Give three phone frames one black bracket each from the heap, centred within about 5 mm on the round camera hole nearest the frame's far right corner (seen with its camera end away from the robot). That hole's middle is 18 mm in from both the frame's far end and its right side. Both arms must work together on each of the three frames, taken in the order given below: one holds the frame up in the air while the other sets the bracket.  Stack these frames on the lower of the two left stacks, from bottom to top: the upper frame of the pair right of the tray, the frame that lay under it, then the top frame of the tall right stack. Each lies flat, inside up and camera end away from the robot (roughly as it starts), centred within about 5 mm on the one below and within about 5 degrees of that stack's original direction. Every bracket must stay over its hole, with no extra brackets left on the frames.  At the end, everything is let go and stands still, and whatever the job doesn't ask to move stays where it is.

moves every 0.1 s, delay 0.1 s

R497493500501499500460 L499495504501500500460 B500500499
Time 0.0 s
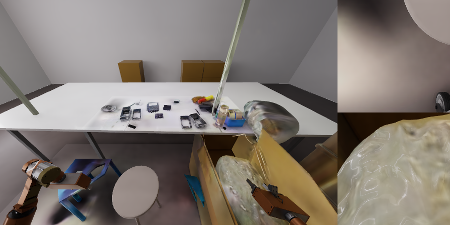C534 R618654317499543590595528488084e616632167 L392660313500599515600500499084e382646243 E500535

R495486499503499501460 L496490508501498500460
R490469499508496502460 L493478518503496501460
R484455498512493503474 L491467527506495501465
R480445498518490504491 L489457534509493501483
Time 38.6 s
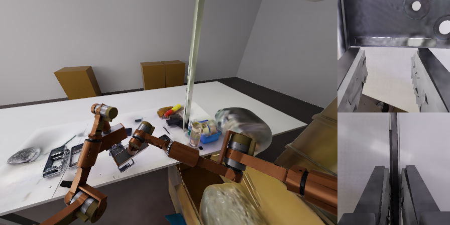C535 R445641343464585538574500568004e553587298 L425636344500600500572500569019e418623286 E500535

L498515485
L499512494
L500509498e491505496
L500506500e491503498
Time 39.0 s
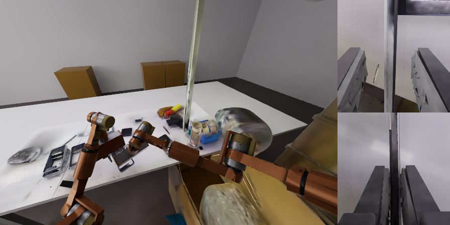C535 R445641343464585538574500568004e554587298 L424641337499600500573501569019e417629280 E500535

L499505500
L500502500500501500480
L500501500500501500480
hold
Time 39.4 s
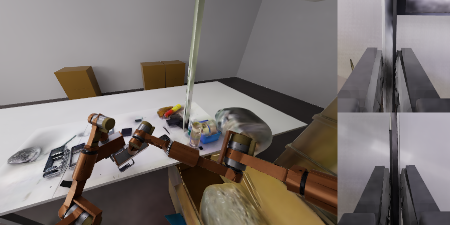C535 R445641343464585538574500568004e554587298 L424643337499600500574501567004e415630279 E500535

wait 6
R500500500500500500519
R500500500500500500519
R500500500500500500506
hold
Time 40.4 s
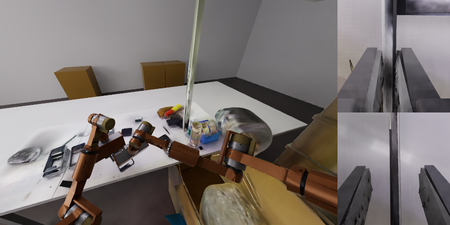C535 R445641343464585539574500567022e554587298 L424643338500600500574500568004e415630279 E500535

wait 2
R502494499
R503488497
R512484502 L496499501
R523483507 L493499503
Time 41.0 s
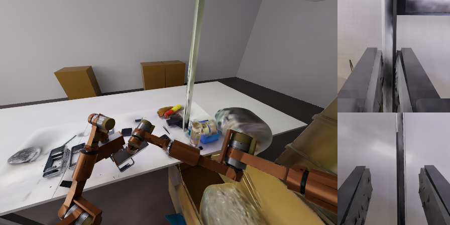C535 R446637342464585538573501568022e556586299 L424643338499600500574500568004e414630280 E500535

R538485516 L485499507
R549488524501501501500 L477498509
R554492529502502501514 L468497513500502500496
R556494530502503501514 L461496517500504500496
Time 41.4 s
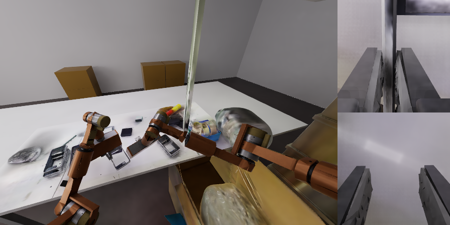C535 R463631349464584540574500567028e571587307 L416642341499600500574500567004e409629282 E500535

R557496531502503501500 L452495520501504500496
R557497531502503501500 L446494523501505500496
R557499531501503501500 L443495524500506501496
R557500531 L442495524501507501496
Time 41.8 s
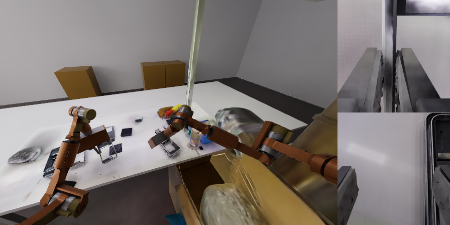C535 R487629362464583543577500564036e593588312 L395641350499600500580500561004e394625288 E500535

R548503526 L442495524501506501496
R538505521501501500500 L442495524500505501496
R524508513 L446497522500504500496
R514511507 L451498521
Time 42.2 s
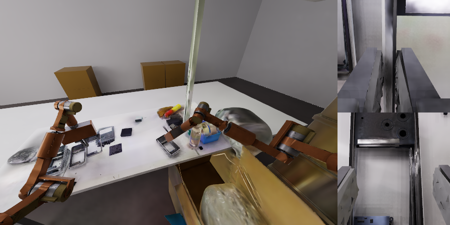C535 R506631373465582545578499563036e609588313 L371639360499600501585501552004e377617292 E500535

R506510503 L459500517
R501508500 L467501514
R500506500 L478504509
R501504500 L486507506
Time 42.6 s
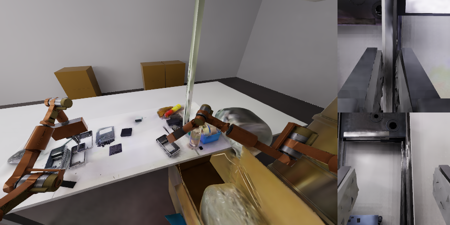C535 R508634374464582544577500563036e612590312 L354640367499600501585500552004e367611295 E500535

L493507503
L498507500
L500506500
L500504500
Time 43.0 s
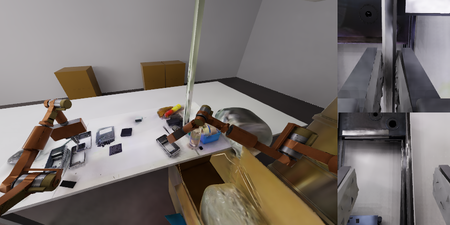C535 R508635374464582544578500563036e612590312 L352642368499600501585500552004e366610295 E500535

hold
hold
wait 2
L499501498
L498501496
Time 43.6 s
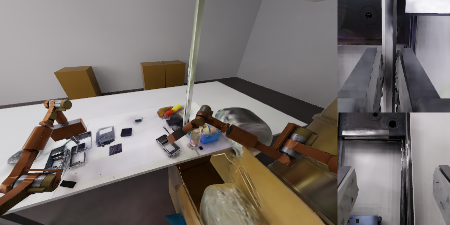C535 R508635374464582544578500563036e612590312 L352643368499600501585500552004e365611294 E500535

L495502490
L492504486
L488507480
L486508476
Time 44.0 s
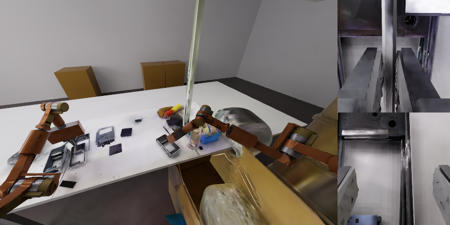C535 R508635374464582544578500563036e612590312 L349645363499600501585500552004e363614291 E500535

L487511479
L489514482
L494516488
L497516494
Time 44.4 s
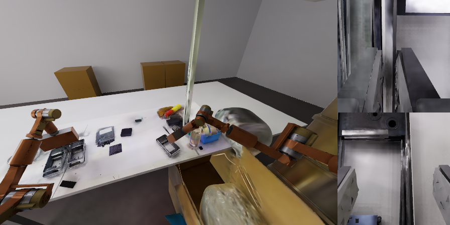C535 R508635374464582544578500563036e612590312 L344650355499600501585500552004e360619283 E500535

L498513497
L499510499
L500506500
L500504500
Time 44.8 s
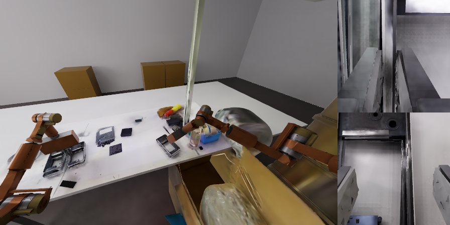C535 R508635374464582544578500563036e612590312 L344654354499600501585500552004e359621281 E500535

L500502500500500500514
L500500500500500500510
hold
hold
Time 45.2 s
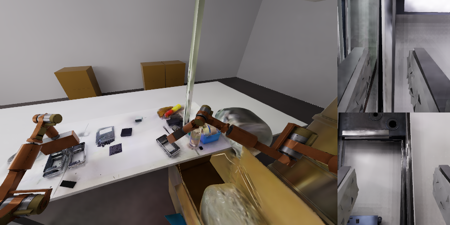C535 R508635374464582544578500563036e612590312 L344655354499600501585500552015e359622280 E500535

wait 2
L500495500
L500489500
L504480504502502501500
L508472508504503502500
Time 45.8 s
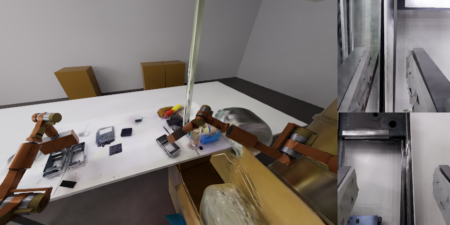C535 R508635374464582544578500563036e612590312 L344652354499600501586500552015e360621281 E500535

L517473517511507505500
L524475524516512507500
L524481522515511507500
L522485521513509506500
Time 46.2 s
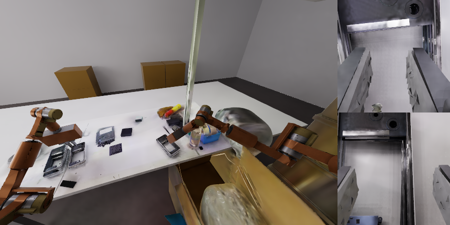C535 R508635374464582544578500563036e612590312 L352640362492598519591499540015e362621282 E500535

L518491516509507504500
L514493512505504502500
L507496506
L501499502
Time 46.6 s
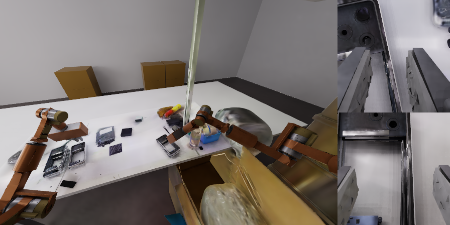C535 R508635374464582544578500563036e612590312 L358637368489594531595500533015e364623281 E500535

hold
hold
L505501502
L510503504498500500500
L522507510494500498500
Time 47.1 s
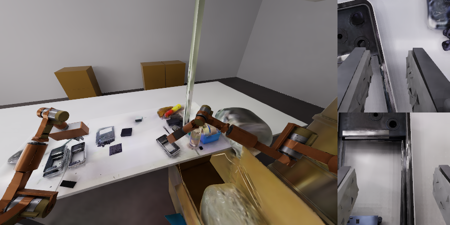C535 R508635374464582544578500563036e612590312 L360637369489594531595500532015e366622283 E500535

L532510515491500496500
L543513520485500495500
L551517523480500494500
L546518522485500494500
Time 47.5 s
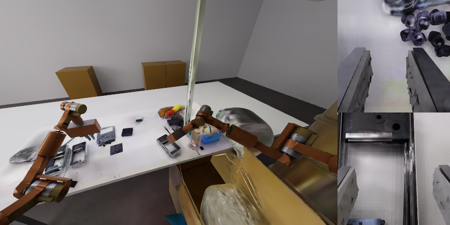C535 R508635374464582544578500563036e612590312 L374643376495599512595501532015e376615294 E500535

L538519518490500496500
L523519511495500498500
L511518505
L504515501
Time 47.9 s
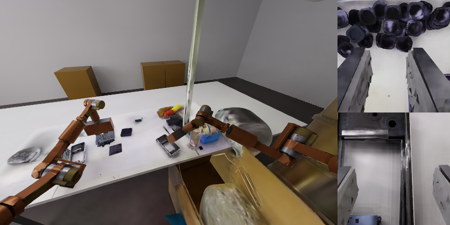C535 R508635374464582544578500563036e612590312 L388651382500600500595500532015e386606303 E500535

L500511499
L499506500
L500504500
L500502500
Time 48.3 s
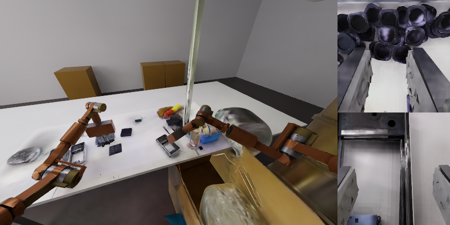C535 R508635374464582544578500563036e612590312 L388655382500600500595500532015e387607302 E500535

hold
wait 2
R501507500 L500504500
R503514500499500499500 L500507500
R506525498497500498500 L499509499
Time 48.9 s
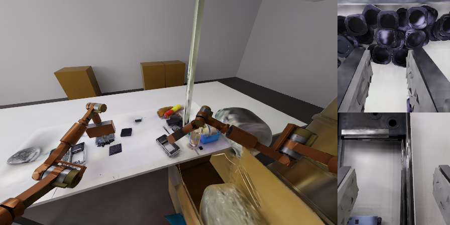C535 R508637374464582544577500563036e612591311 L388656382500600500595500532015e387608302 E500535

R507533498496499497500 L499510499
R505529499497499498500 L500508500
R502521499 L500506500
R500514499 L500505500
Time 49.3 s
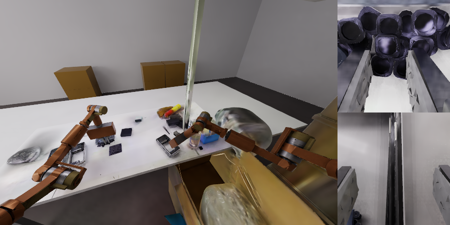C535 R511648374466585541577500563036e612594310 L388659382500600500595500532015e387609301 E500535

R500510499 L500504500
R500506500 L500503500
R500503500 L500502500
R500502500500500500464 L500501500500500500492
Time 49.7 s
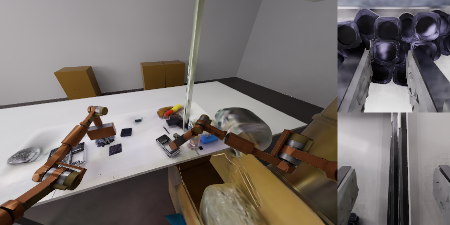C535 R511652374466585541577500564036e612596309 L388661382500600500595500532015e387609301 E500535

R500501500500500500464 L500501500500500500492
R500501500500500500485 L500501499
hold
hold
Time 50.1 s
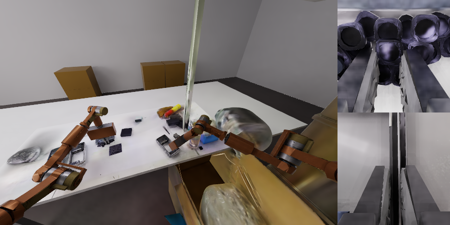C535 R511652374466585541577500564004e612596309 L388661383500600500595500532008e387609301 E500535

hold
R499493500 L500493500
R499487500 L499486500
R490486495 L504473497500498500500
R479486491 L510461494500497500500
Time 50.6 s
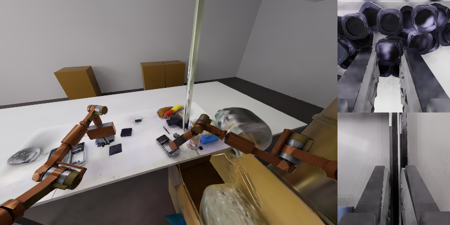C535 R510650373467585540577500564004e611596309 L388657382500600499594500533008e388609301 E500535

R462488484 L524458484501493500500
R451490478 L537459476501489500500
R445491474 L544465471500489500500
R442493474500498500497 L547468469500489500500
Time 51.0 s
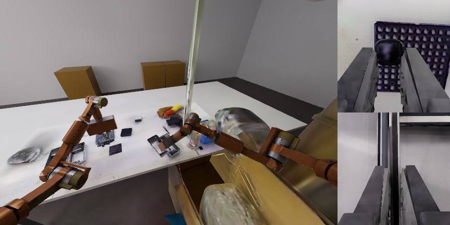C535 R493645365466585540577501563004e597594310 L400639374500600500589500545008e395609302 E500535

R441494473500497500497 L548473468500493500500
R442495473 L548477469500496500500
R443496474500498500497 L538489475
R443496473500497500497 L530499480
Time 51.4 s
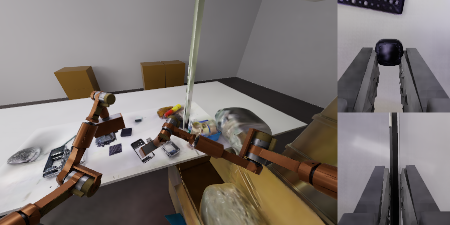C535 R469643354466585539576500565004e576592306 L420628361500600500584500554008e409612299 E500535

R452497477 L516509488
R460497481 L506516496
R473497487 L501514499
R481498490500499501497 L500510499
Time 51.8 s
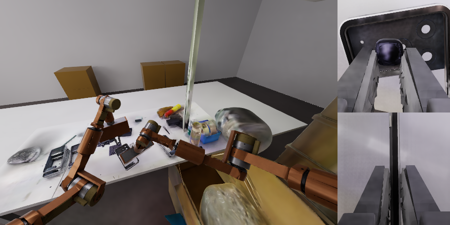C535 R450642345465585538574500567004e558589300 L426632357500600500584500554008e413615296 E500535

R488499494 L500506500
R492500496 L500504500
R495500498
R496499498
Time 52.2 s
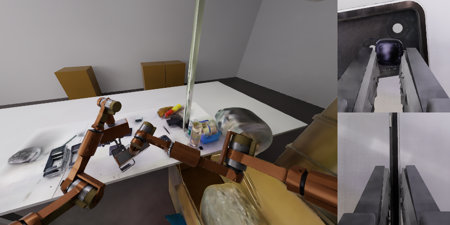C535 R446642343464585539574500568004e555588298 L426634357500600500584500554008e413616294 E500535

hold
hold
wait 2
L500505500
L500511501
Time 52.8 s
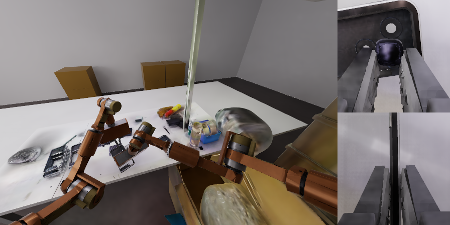C535 R445642343464585539574500568004e554588297 L426634357500600500584500554008e413616294 E500535

L500513501
L499513500
L499511500
L500508500
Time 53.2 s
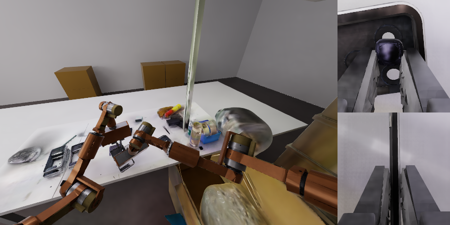C535 R445642343464585539574500568004e554588297 L427640357500600500584500554008e412619292 E500535

L500504500
L500503500
L500502500500500500506
L499500500500500500506
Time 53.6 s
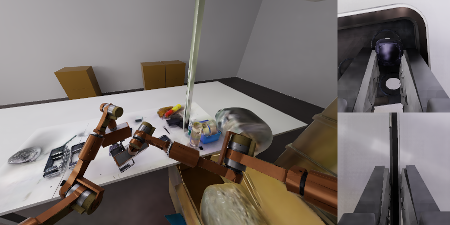C535 R445642343464585539574500568004e554588297 L427642357500600500584500554010e412620292 E500535

L500500500
hold
hold
hold
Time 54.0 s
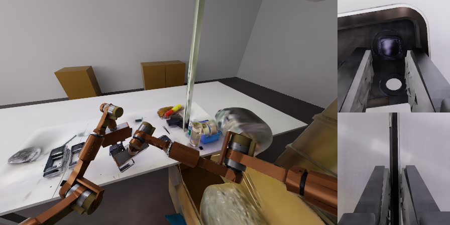C535 R445642343464585539574500568004e554588297 L426642357500600500584500554014e412620292 E500535

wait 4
L500494499
L499488498500499500500
L497488484500496500506
L496490470500493499506
L495498463500492499500
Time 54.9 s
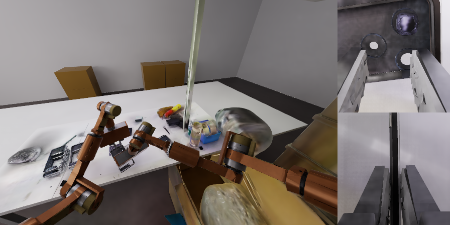C535 R445642343464585539574500568004e554588297 L426638352500600500582500557019e413621290 E500535

L494504459500491500500
L496511471500493500500
L499515486500496500500
L499513494
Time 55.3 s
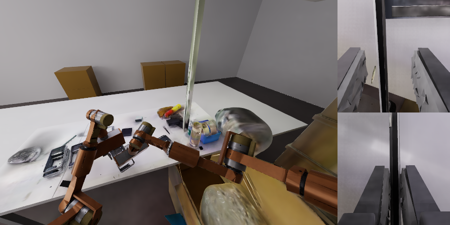C535 R445642343464585539574500568004e554588297 L424640339500600500575500566019e414628282 E500535

L500509498
L500506500
L500504500
L500502499500499500480
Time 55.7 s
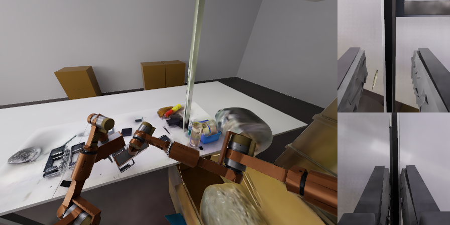C535 R445642343464585539574500568004e554588297 L424643338500600500574500567019e414630279 E500535

L500501499500499500480
hold
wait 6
R500500500500500500519
R500500500500500500519
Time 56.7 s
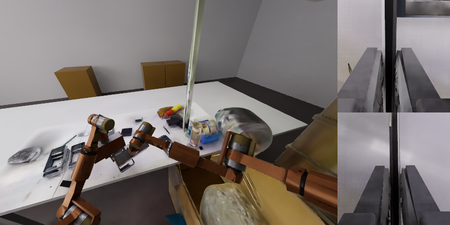C535 R445642343465585539574500568010e554588297 L424644338500600501574500568004e414630279 E500535

R500500501500500500506
hold
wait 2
R502493498
R504486496
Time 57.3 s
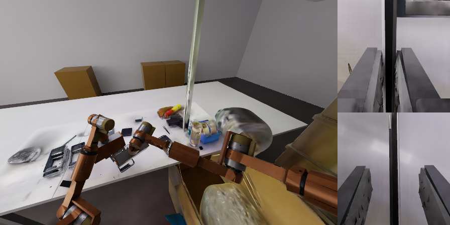C535 R445641343464585539574500568022e554587298 L424644338500600500574500568004e414630279 E500535

R516478490 L496500502
R529472485 L492499503
R538477483 L484498506
R544483482 L478497510
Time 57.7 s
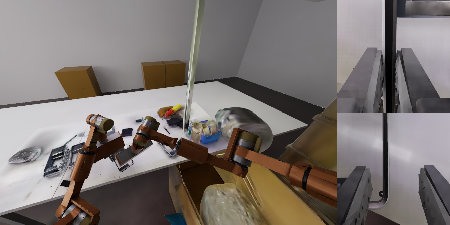C535 R453630337463585539574501568022e562587302 L421644339500600500574500568004e412630280 E500535

R535488487 L468495514500502500496
R524494492 L461494516500504500496
R512498496 L452493520500504500496
R503500499 L446493523500505500496
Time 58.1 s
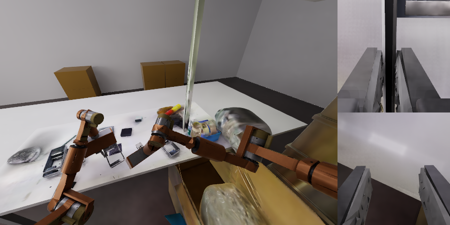C535 R466625332463585539574501568022e573589307 L407642345500600500577500564004e401627285 E500535

L443492524501506501496
L443492524501507501496
L442493523500506500496
L442493523500505500496
